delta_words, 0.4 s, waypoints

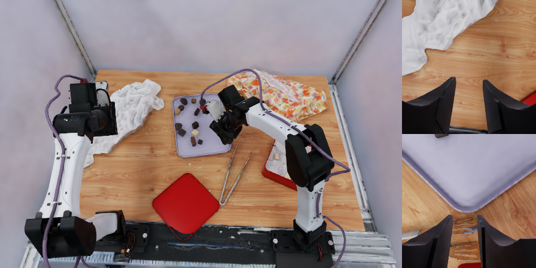R 86 897 521, -36 91 20, 54 3 84, 30. L -303 736 468, -5 77 63, 100 0 8, 32. Camera 976, -1 86 52, 100 1 0

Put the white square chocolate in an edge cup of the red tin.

R left 92 down 5 away 56 tipaway 7 cw 2 tipleft 5 open 1 L right 0 close 1
